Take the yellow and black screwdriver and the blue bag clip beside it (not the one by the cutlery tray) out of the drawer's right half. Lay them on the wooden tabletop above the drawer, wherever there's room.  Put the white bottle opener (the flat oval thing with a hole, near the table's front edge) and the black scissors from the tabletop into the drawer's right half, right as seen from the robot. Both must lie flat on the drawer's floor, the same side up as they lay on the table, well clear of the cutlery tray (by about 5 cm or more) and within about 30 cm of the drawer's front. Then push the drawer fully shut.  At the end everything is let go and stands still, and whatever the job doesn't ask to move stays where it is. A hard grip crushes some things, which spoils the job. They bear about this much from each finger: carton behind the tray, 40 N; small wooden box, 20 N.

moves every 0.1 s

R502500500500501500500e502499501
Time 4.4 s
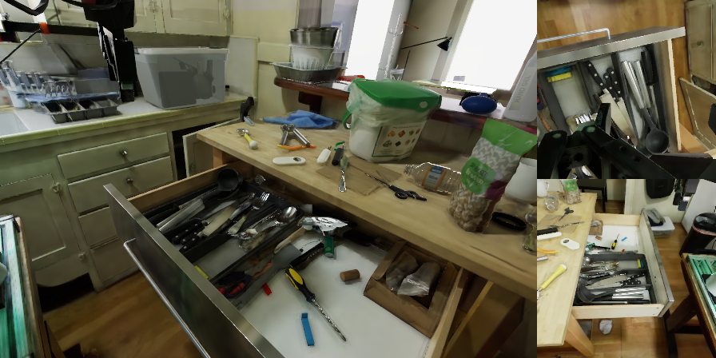C528 R436526375485597518443476579087e341452306

R509502502500505501500e507496506
R520504504499510502500e515492512
R534507506499517503500e525487521
R550510508499524504500e537483531
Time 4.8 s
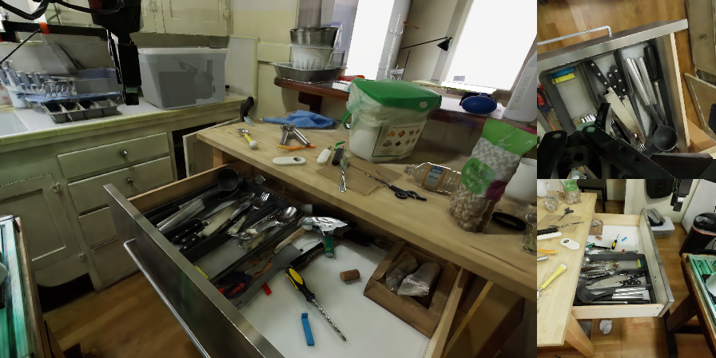C528 R440528376486597519451476584087e344450308

R564515508498530506500e549481539
R576522507497536507500e561481546
R587530504496540508500e572484551
R595540500495544508500e582489555
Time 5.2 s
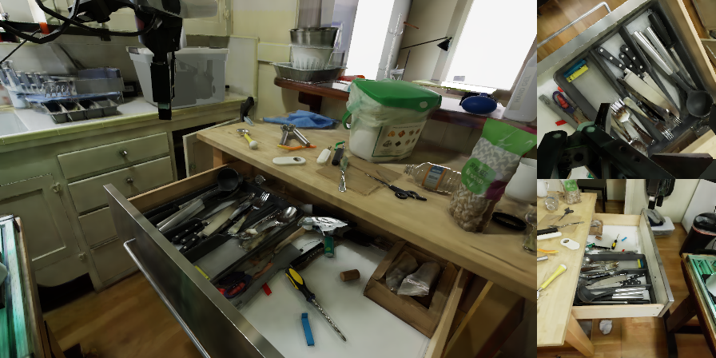C528 R459534376488597522483476596087e358446319

R601550494494547508500e589497556
R605560487493549508500e595506556
R606569479492551508500e599517553
R605578472492552507500e601528549
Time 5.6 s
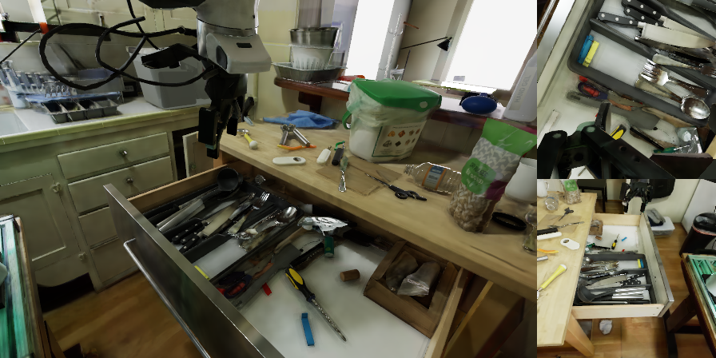C528 R486552371492598521532483593087e381447333

R601585466491551506500e600538544
R594591459490550505500e597547539
R586594453490548504500e591555533
R577595448490546503500e584561527
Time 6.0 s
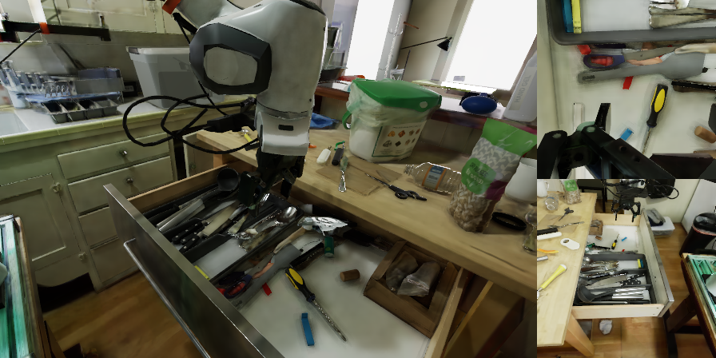C528 R510578358495599514573494568087e406458343

R568593446490543502500e576565521
R558588447490540500500e567565515
R549581450491535499500e556563511
R540571456492531499500e546558507
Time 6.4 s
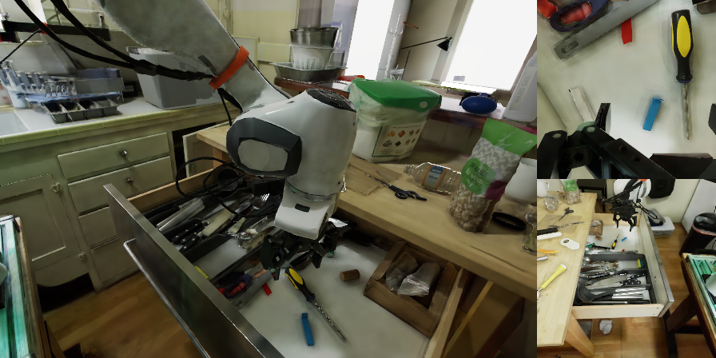C528 R523605341498600505594500535087e425474347

R532559462494526498500e537551504
R526545471495520498500e528542502
R520529481497514498500e518530501
R516514490499509498500e511518501
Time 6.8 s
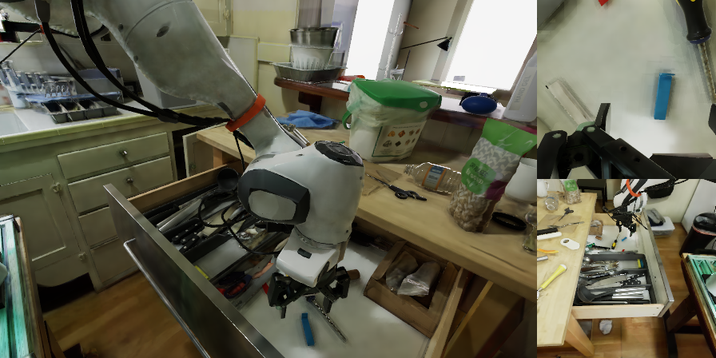C528 R528619332498600500598502517087e433485348

R513504497500505498500
R511499499500503498500
R509498500500503499500
R507498500
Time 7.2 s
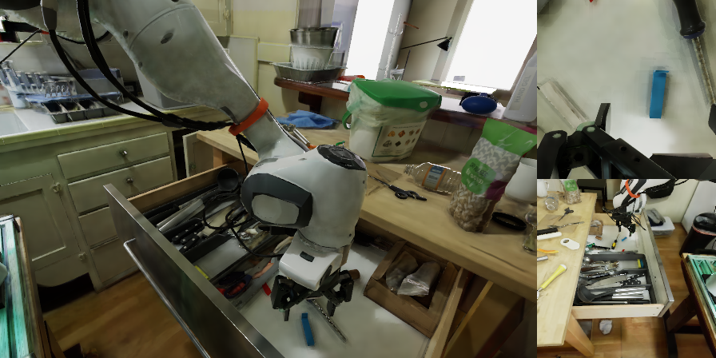C528 R529620332499600500599501515087e434487348

R506499500
R504500500
R502501500
hold
